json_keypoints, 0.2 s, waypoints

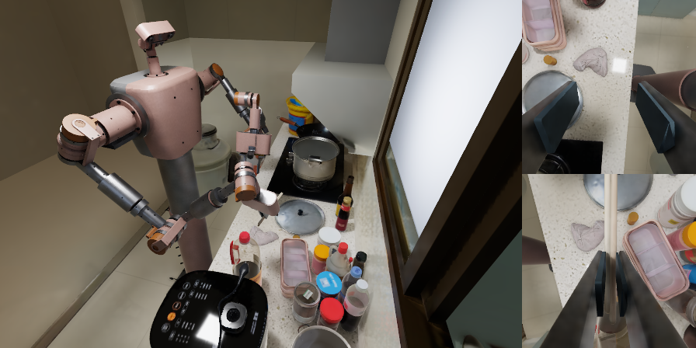R 496 -162 257, 7 40 -91, 98 -18 0, 8. L 368 34 303, 5 -34 -94, -99 -14 0, 50. Camera 718 -812 907, -28 78 -56, 94 34 0
{"right": {"points": [487.1, -209.9, 367.0, 482.1, -159.4, 257.3, 509.8, -164.5, 257.3]}, "left": {"points": [362.2, 74.3, 416.0, 333.3, 28.6, 303.3, 402.4, 38.6, 303.1]}}

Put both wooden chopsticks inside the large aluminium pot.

{"right": {"points": [404.5, -142.8, 359.7, 388.2, -90.7, 252.3, 408.1, -88.5, 252.2]}, "left": {"points": [362.1, 74.3, 416.0, 333.2, 28.5, 303.3, 402.5, 38.5, 303.3]}}
